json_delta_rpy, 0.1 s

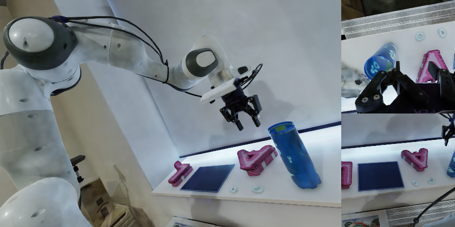R 566 -172 242, 0 -3 -100, 4 100 -3, 61. Camera 39 -464 421, 63 78 -2, 69 -57 -45

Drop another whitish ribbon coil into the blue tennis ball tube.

{"arm": {"position": {"x": -5.9, "y": 21.3, "z": -7.7}, "rotation": {"roll": -0.1, "pitch": -0.1, "yaw": 1.1}}}
